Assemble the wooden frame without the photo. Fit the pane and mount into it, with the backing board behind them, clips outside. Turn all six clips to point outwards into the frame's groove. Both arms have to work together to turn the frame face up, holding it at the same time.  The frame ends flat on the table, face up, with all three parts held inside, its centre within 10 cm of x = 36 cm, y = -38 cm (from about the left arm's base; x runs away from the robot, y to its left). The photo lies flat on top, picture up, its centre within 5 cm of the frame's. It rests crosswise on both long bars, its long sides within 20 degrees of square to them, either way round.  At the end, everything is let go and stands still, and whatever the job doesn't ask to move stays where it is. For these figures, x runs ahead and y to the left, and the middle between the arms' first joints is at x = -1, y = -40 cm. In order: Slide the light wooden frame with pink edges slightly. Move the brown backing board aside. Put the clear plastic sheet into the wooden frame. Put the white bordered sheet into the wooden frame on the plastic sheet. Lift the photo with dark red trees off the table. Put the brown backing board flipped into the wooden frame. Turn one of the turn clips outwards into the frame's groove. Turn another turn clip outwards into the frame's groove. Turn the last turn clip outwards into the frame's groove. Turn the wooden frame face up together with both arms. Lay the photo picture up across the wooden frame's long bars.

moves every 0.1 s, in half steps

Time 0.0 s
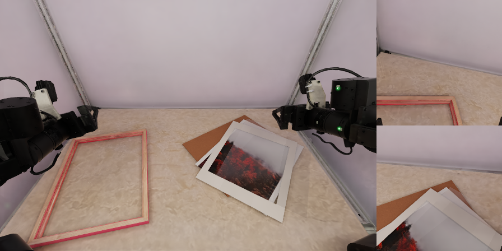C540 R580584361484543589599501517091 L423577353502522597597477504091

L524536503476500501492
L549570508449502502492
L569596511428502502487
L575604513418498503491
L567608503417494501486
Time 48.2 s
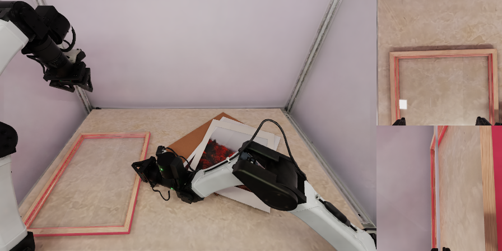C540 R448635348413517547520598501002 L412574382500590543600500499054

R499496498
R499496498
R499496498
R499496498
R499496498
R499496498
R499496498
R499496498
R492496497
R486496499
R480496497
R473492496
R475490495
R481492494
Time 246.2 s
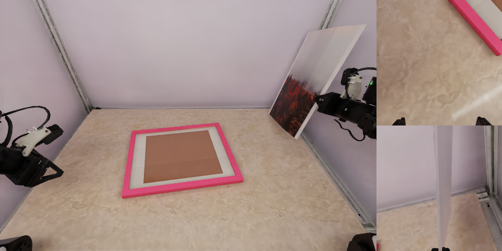C540 R613583381489529595595530502002 L407604323526586543586501448054

R401420491464446548500
R394426492463442549499
R392440492459442551500
R388444485459442551499
R385444479461442550499
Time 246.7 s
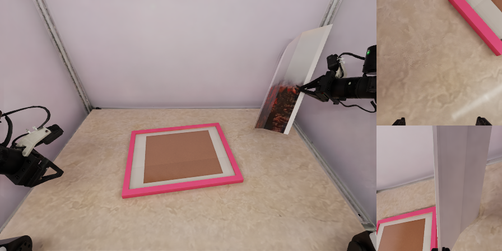C540 R595575382450544574578560518002 L407604323526586543586501448054

R378444474464444548499
R374444471467444549499
R367452466469446548500
R363456464471448547500
R358462462474452545500
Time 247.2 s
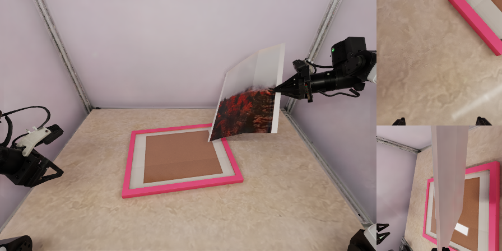C540 R570575377419543539552584517002 L407604323526586543586501448054

R353464462476454544500
R352466463480456544499
R353466467480458544500
R359468473485460544500
R364476477485462544499
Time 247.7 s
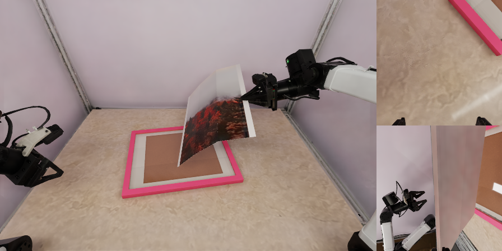C540 R541578368404528507529596505002 L407604323526586543586501448054

R377482481487466541500
R389484486493470538500
R407486490502478533500
R421490492509484529500
R436496495517490523500
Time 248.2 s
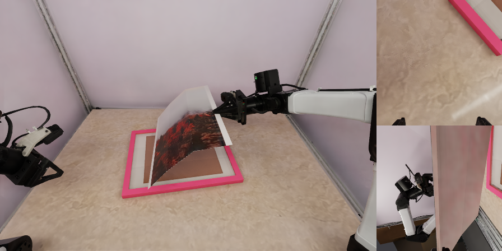C540 R519588363402514488515598491002 L407604323526586543586501448054

R447500498521496518500
R453506500524498515500
R454512502523502513500
R467498511524504512500
R481482515523506510500
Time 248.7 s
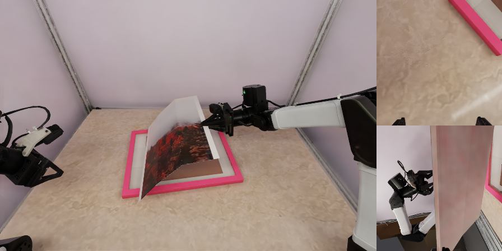C540 R511597360402511484512599491002 L407604323526586543586501448054

R493462517523506510500
R500454518523506510500
R503456519521506509500
R502458517521506509500
R502460517518506509500
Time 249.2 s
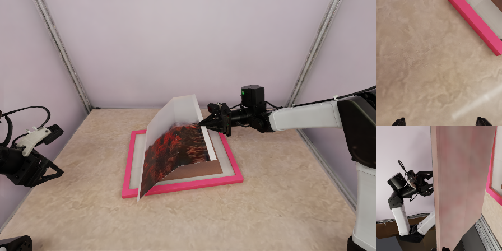C540 R509597360402510485511599494002 L407604323526586543586501448054

R503464514517504507500
R505468509513504507500
R504472507509502504500
R505476504508502503500
R504480503
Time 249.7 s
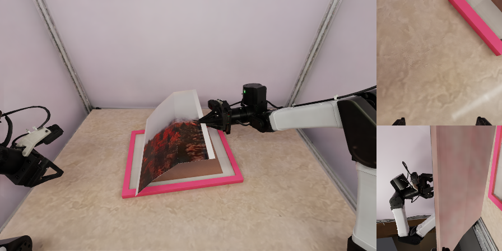C540 R509595362401508487508600499002 L407604323526586543586501448054

R503482501
R502486499
R501496497
R501504497
R500510500
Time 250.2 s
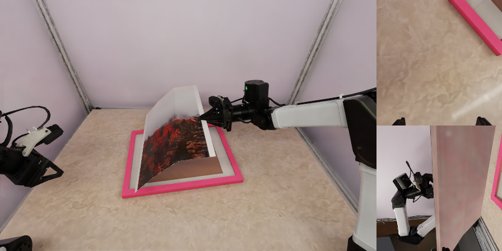C540 R510592362401508488508600501002 L407604323526586543586501448054

R500508500
R500506500
R500504500
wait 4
R501520502
R502536504499500503500
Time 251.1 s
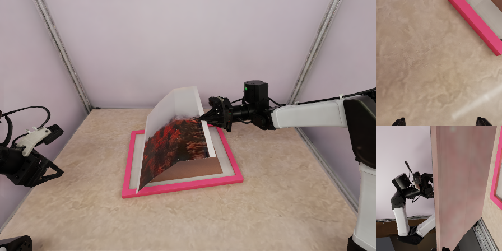C540 R510592362401508488508600501002 L407604323526586543586501448054

R503550505
R503568505
R503586505493498499500
R502594504490496498500
R514596501489496497500
